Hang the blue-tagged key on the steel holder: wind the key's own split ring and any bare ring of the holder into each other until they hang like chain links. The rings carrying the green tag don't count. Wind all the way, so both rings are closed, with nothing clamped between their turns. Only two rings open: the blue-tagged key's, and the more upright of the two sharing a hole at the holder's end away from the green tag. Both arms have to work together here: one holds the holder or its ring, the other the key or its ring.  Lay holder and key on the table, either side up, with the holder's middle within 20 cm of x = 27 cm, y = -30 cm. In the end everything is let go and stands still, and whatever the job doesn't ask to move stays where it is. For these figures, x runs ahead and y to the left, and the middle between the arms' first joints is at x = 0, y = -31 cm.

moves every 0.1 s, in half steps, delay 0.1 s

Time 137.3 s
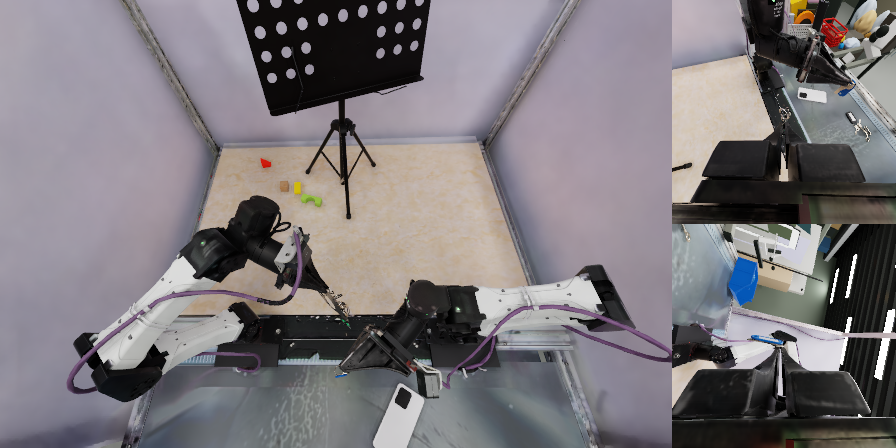C560 R499639251434506425516404479003 L491640288584530455455493411002

L496492409495560493499
L494492410491560497499
L491492409489558498499
L490490415489556498499
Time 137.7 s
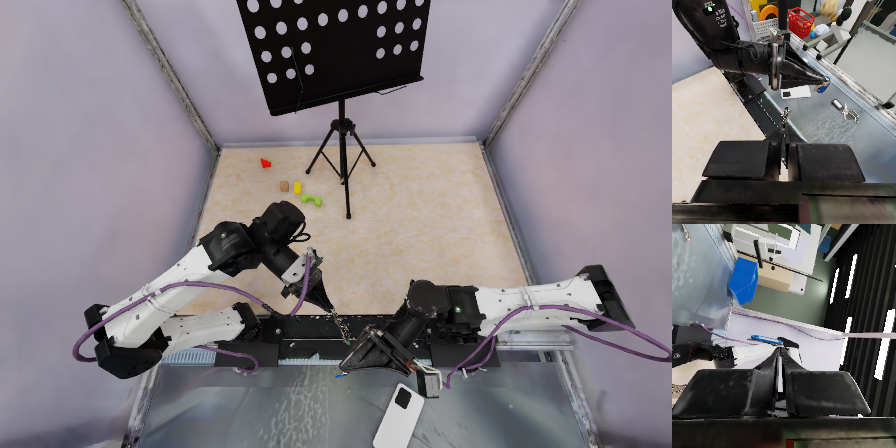C560 R499639251434506425516404479003 L494640278569532435433495426002

L487488421487550499499
L484486431487542499499
L481484448486530497499
L480484453484524499499
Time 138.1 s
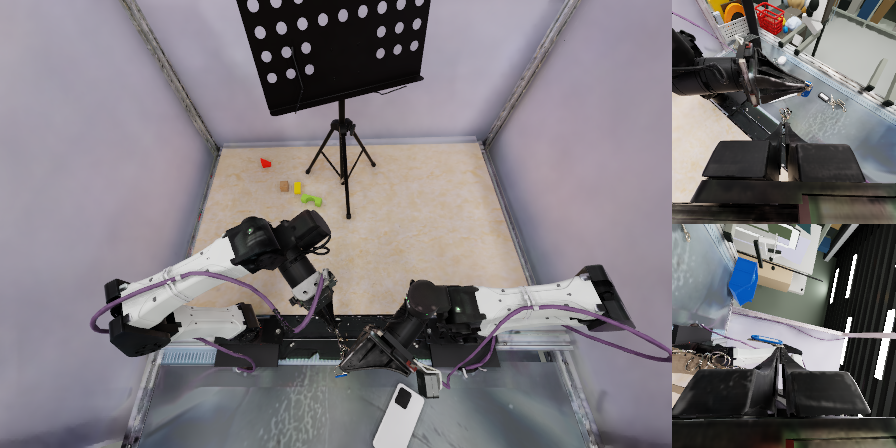C560 R499639251434506425516404479003 L495641270554534423419495441002

L481482458484522499499
L485480457483524500499
L485480457483524500499
L485482460481522501499
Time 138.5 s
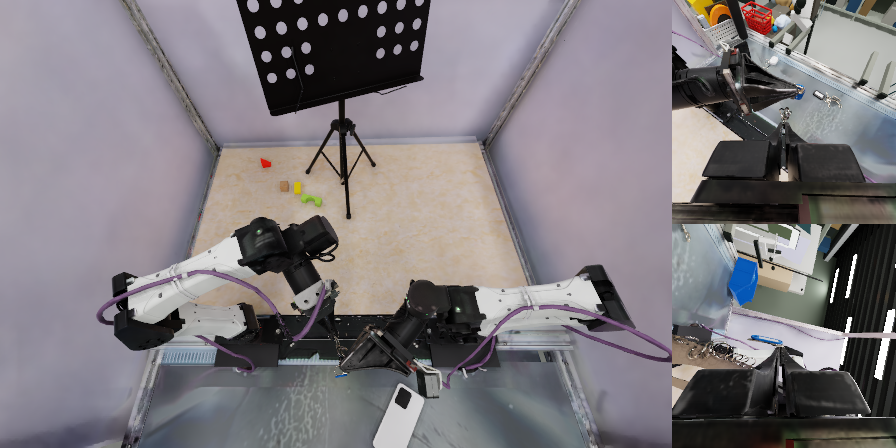C560 R499639251434506425516404479003 L495641267548535419415495448002

L483480458481522501499
L481478462481518501499
L480478468481514501499
L479478473481510501499
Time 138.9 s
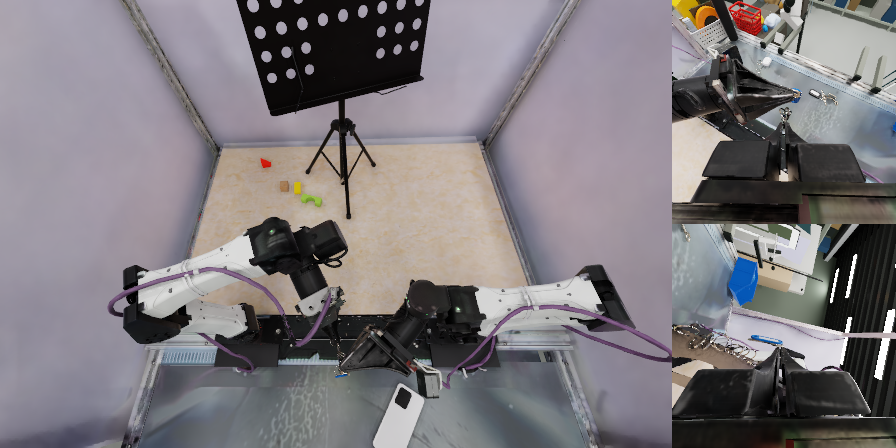C560 R499639251434505425516404479003 L496642264542535416411495454002

L480478478481506501499
L481478476481506501499
L483478478479506502499
L484480480481506501499
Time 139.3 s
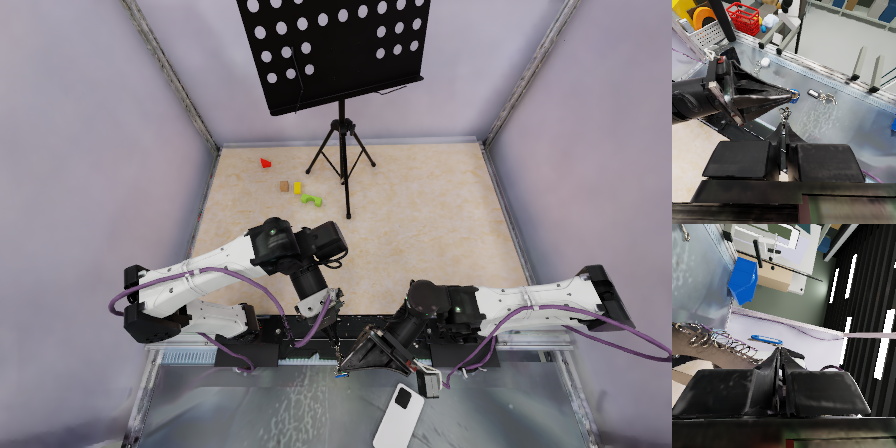C560 R499639251434505425516404479003 L495641263541534415411494455002

L486482483484504501499
L492486488487502499499
L495492493492502498499
L498496497
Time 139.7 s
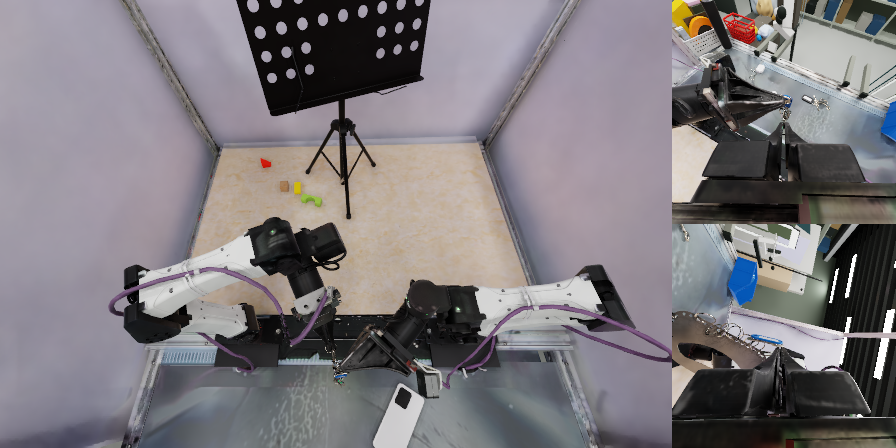C560 R499639251434505425516404479003 L494639261539528412410491457002

hold
hold
L499504503
L499504503
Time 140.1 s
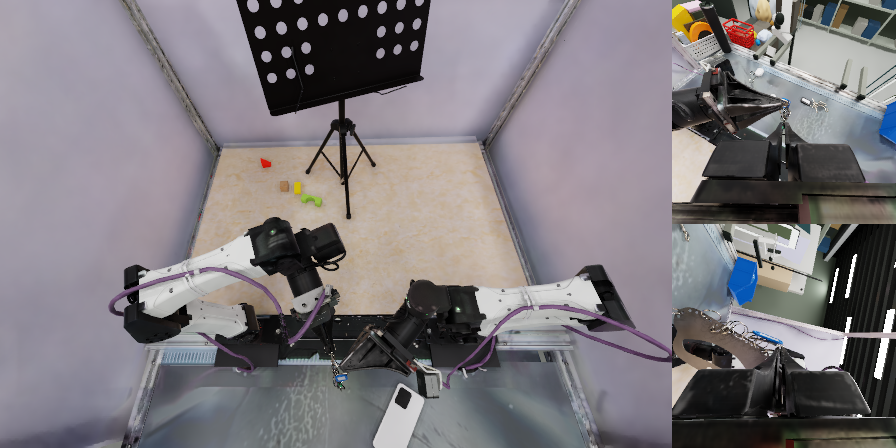C560 R499639251434505425516404479003 L493638261539527412410491458002

L499504503
L499504503
L499504503
L499504503
L501504502
L501512497
L503518493
L504520492
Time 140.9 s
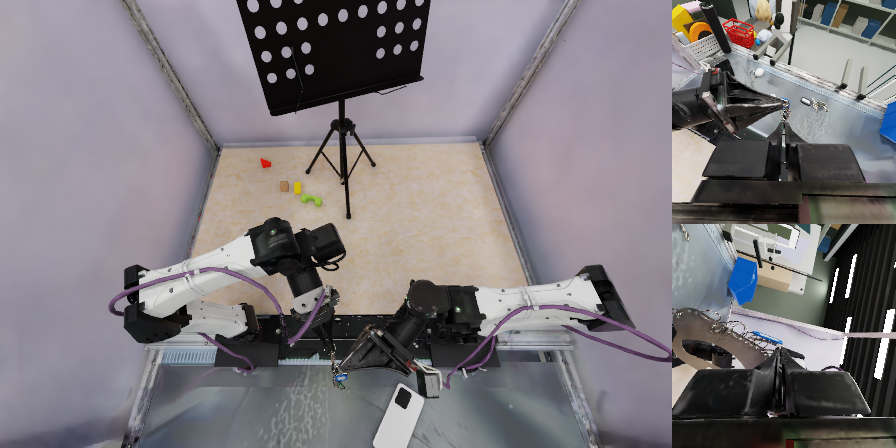C560 R499639251434505425516404479003 L493639261539527412410490458002

L508514490
L510508486
L509506489
L511506488
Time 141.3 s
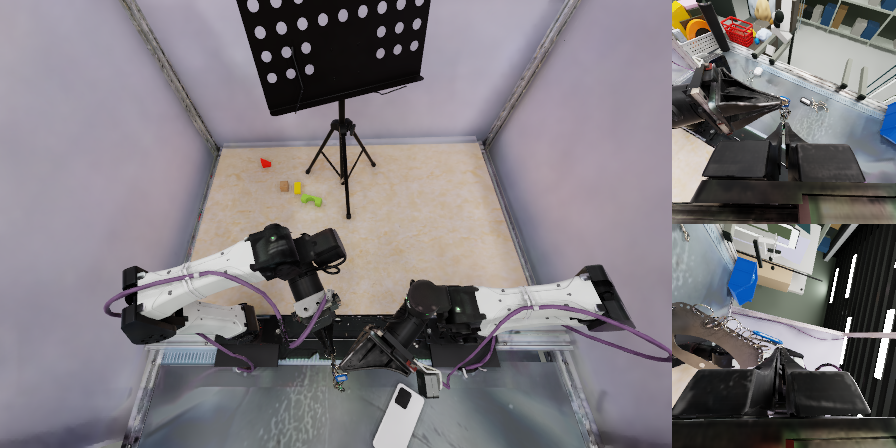C560 R499639251434505425516404479003 L493641259538526411410490458002

L513506487
L510506490
L508504494
L510504500504496499499
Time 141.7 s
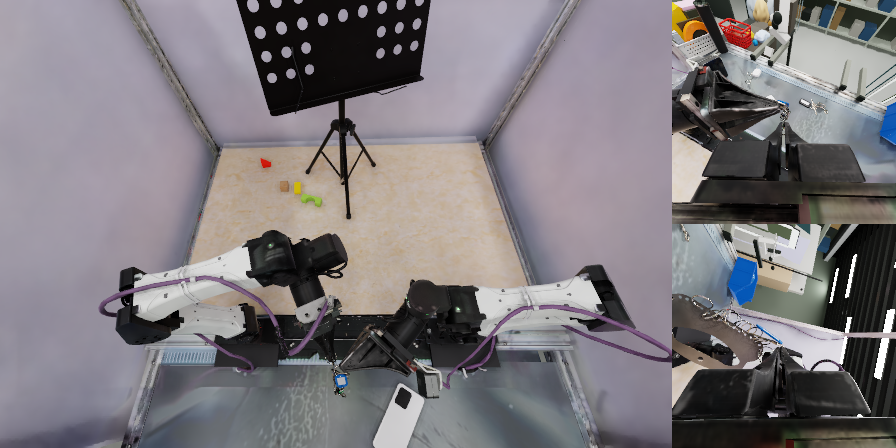C560 R499639251434505425516404479003 L494641257538525411410490459002

L508506502506496501499
L506506501506498501499
L506506501507498500499
L506504501506498498499
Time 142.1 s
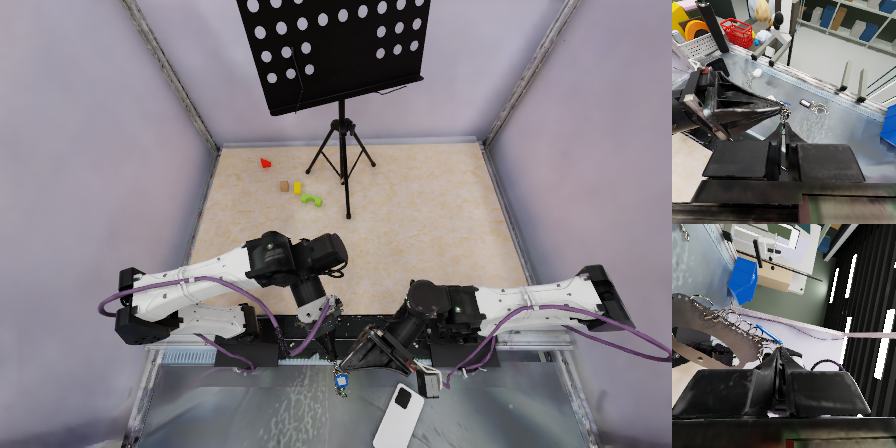C560 R499639251434505425516404479003 L494642257538526411410490458002

L504504502
hold
hold
hold
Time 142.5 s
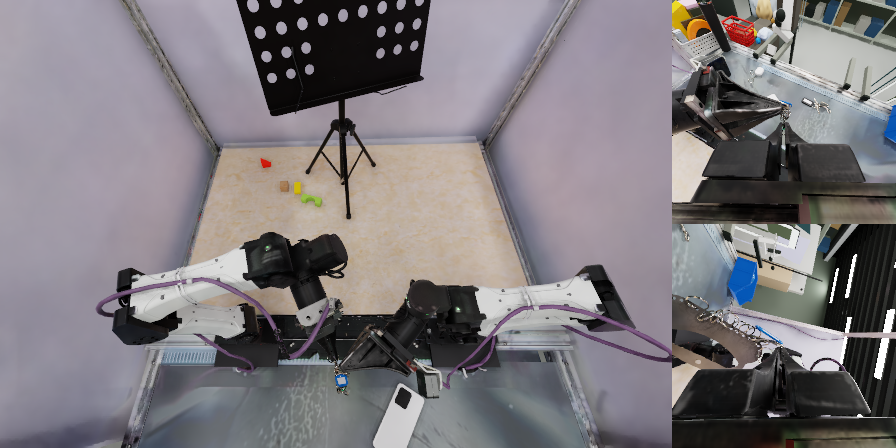C560 R499639251434505425516404479003 L495642257539528412410492457002

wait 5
L501496497
L499494496
L501490494
L501488494
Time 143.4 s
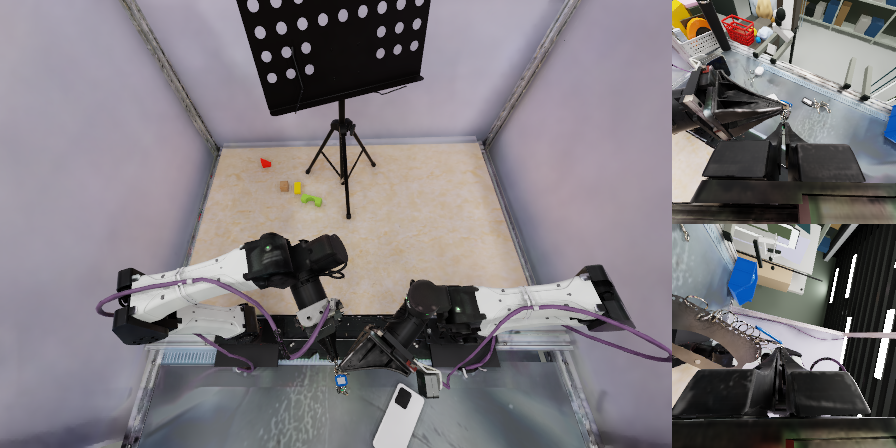C560 R499639251434505425516404479003 L495642257539528412410491457002

L501486494
L504484495
L502484496
L502484499
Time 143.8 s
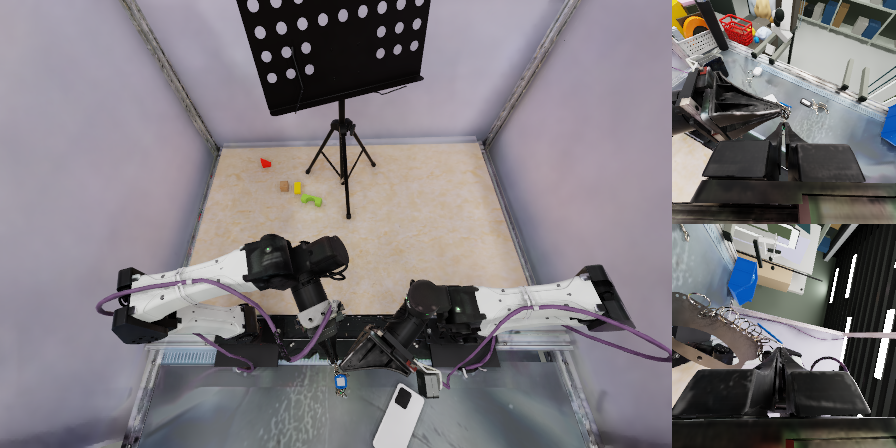C560 R499639251434505425516404479003 L495642256538528412410489457002

L503486501
L503486501
L503486501
L503486501
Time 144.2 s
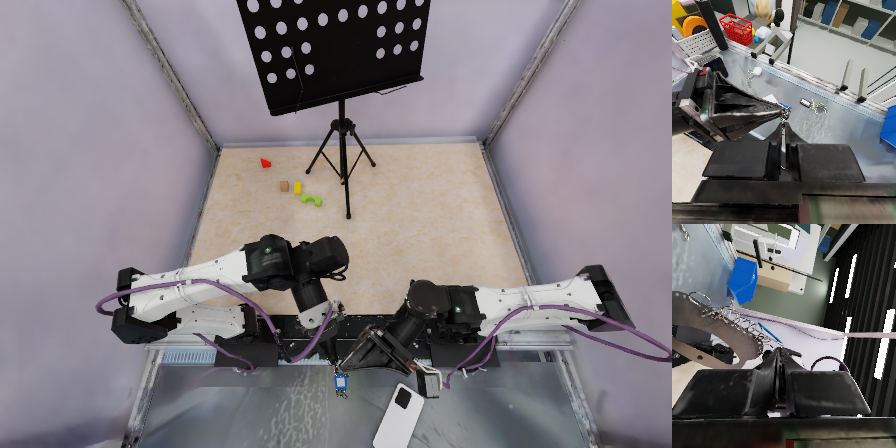C560 R499639251434505425516404479003 L495642256539528412410489457002

L501486502
L501488502
L503488501
L503492501
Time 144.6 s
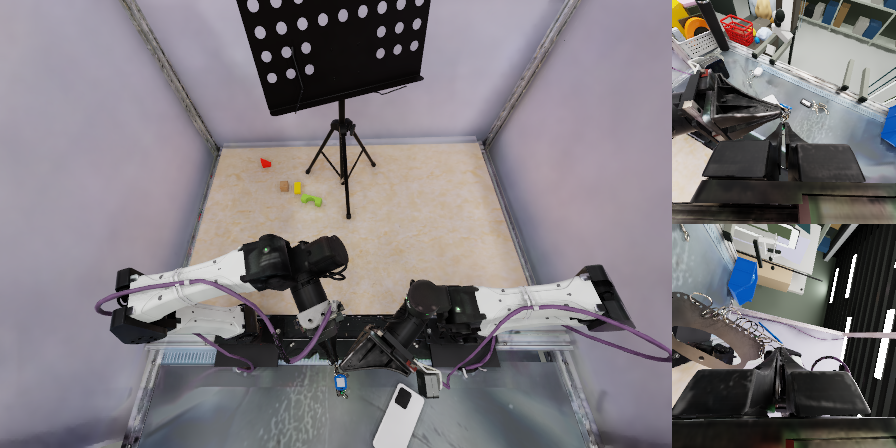C560 R499639251434505425516404479003 L495640256539528412410490457002

L500496500
hold
hold
hold
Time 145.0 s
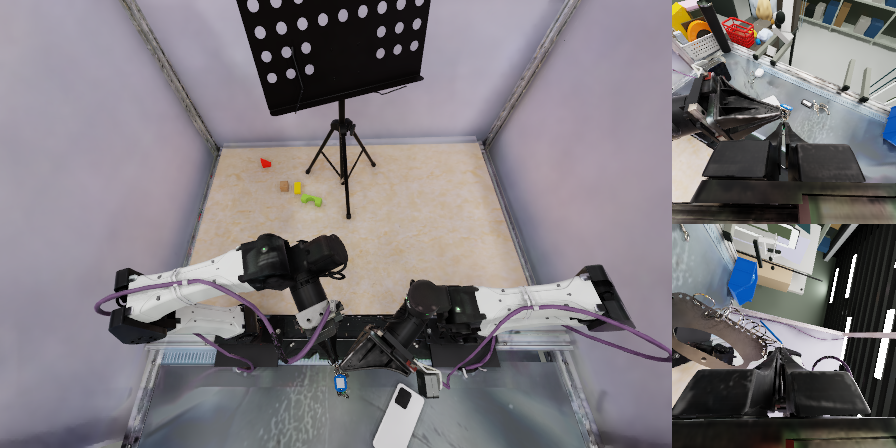C560 R499639251434505425516404479003 L495640256539528412410491457002

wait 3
L502496499
L503494498
L503490498
L504490499
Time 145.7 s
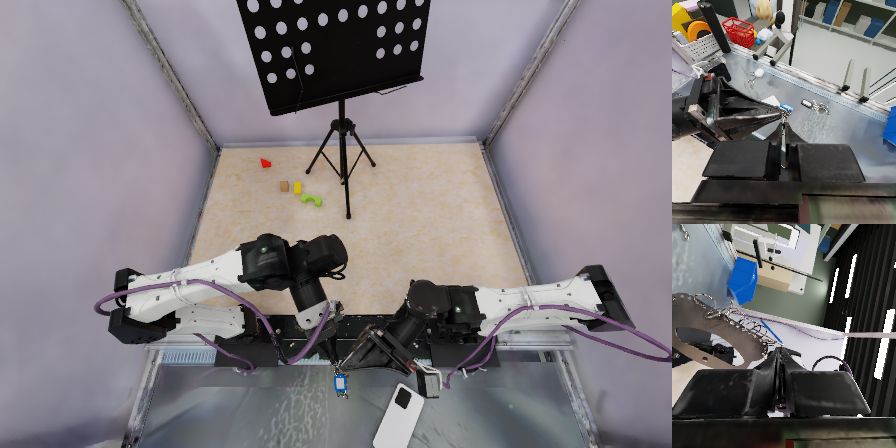C560 R499639251434505425516404479003 L495639256539528412410491457002

L504490499
L504492499
L504492499
R500504500 L506492498
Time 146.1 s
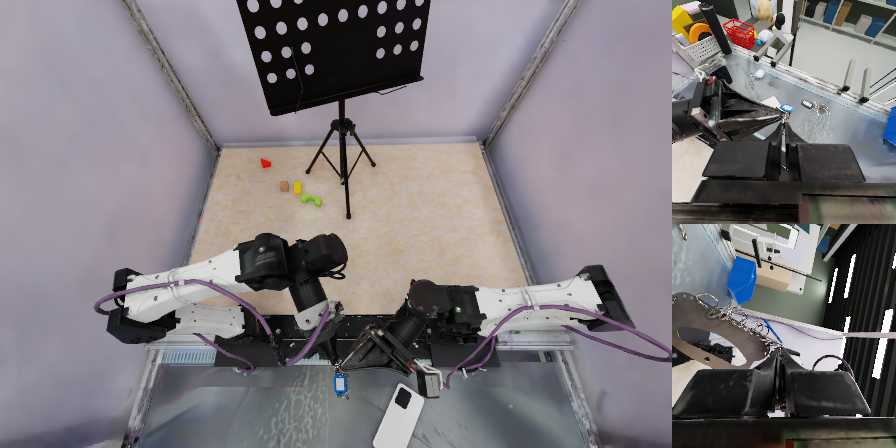C560 R499638251434504425517404479003 L495638256540528413410492457002

R500506500 L504494499
R500508500 L504496499
R500508500 L504496499
R500508500 L504496499
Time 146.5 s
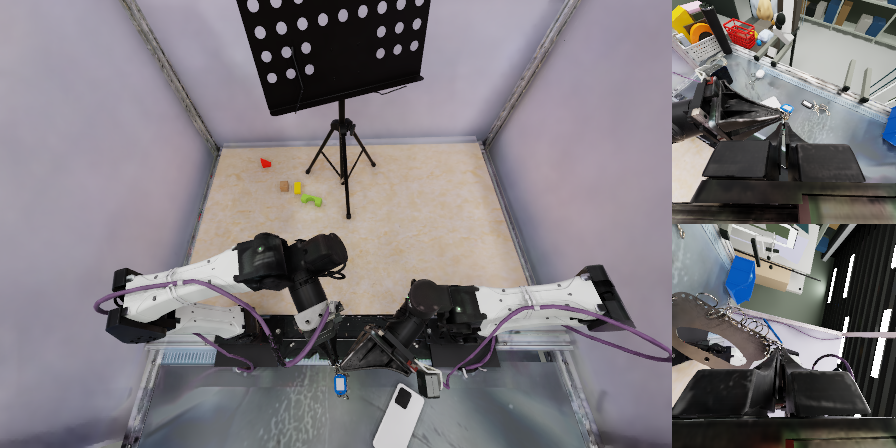C560 R499638251434504425518404479003 L495637256540528413410492457002

R500508500 L504496499
R500508500 L504498499
R500510500
R498510501
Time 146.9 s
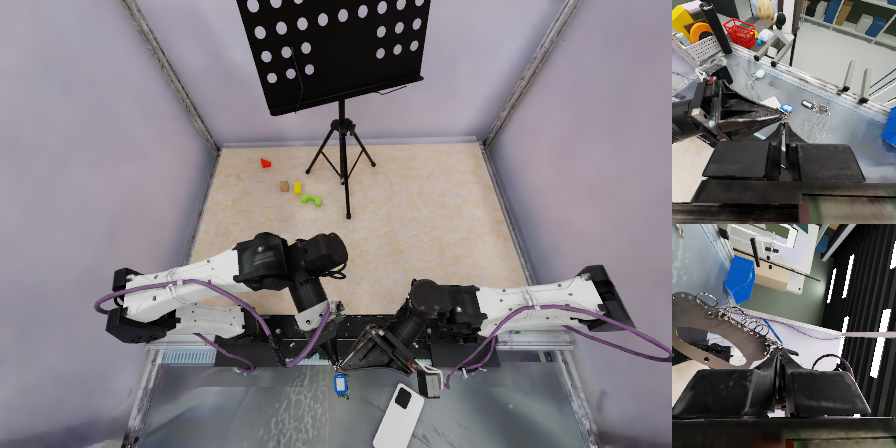C560 R499637251434504425518404479003 L496637256540528413410492456002

R500510500
R500510500
R500508500
R499508498 L500496500
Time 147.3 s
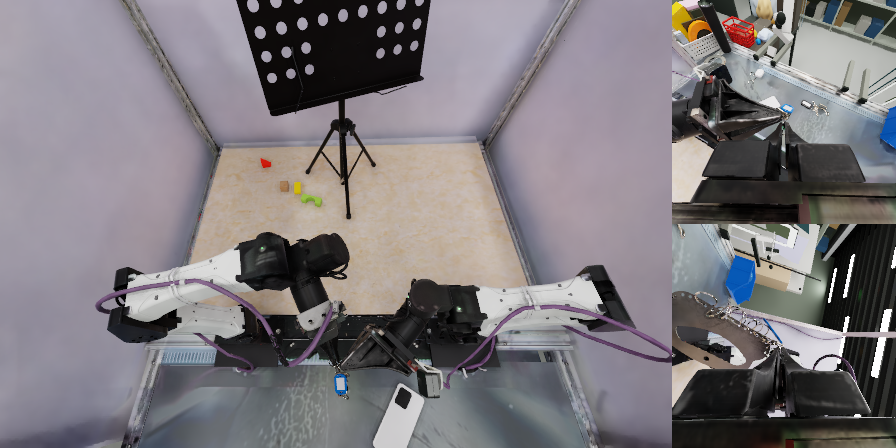C560 R499637251434504425518404479003 L496637256539529413410491457002

R499508498 L500496500
R500506500 L500496500
R502504499 L500496500
R502504499 L500496500
R500506500 L500496500
R500506500 L500496500
R500506500
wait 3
R500504500
hold
hold
L501498502
hold
L502498503
R500504500 L499500503
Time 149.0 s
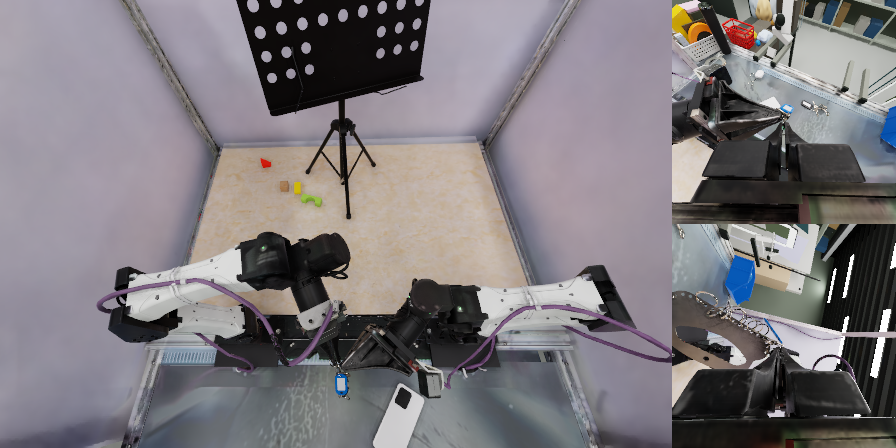C560 R500637251434504425518404479003 L496637255539528412410491457002

R500504500 L497500499
R500504500 L494498499
R500504500 L493498500
R500504500 L492498498
R500504500 L489498498
L488498496
R500504500 L485498496
L482498495
L481498494
R500504500 L478498493
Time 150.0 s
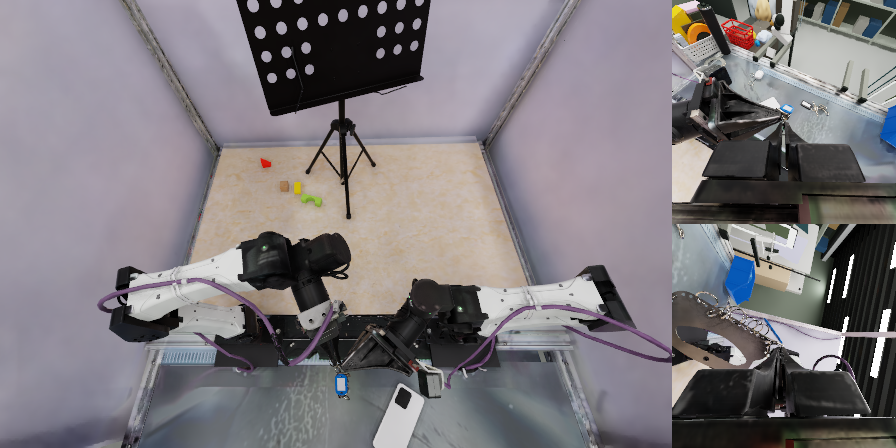C560 R500637251434504425518404479003 L496637255538528412410491458002

R500504500 L478500493
R499506498 L482502495
R499508498 L482504495
R500508500 L481504494
